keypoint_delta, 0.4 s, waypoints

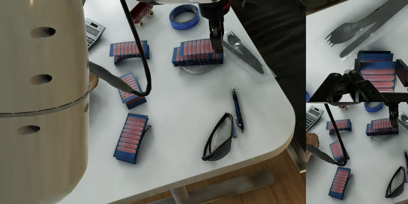R 14 656 655, 0 100 0, -13 0 -99, 56. Camera 717, -21 78 59, 97 25 0

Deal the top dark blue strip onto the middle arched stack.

R390487461537501465484498509
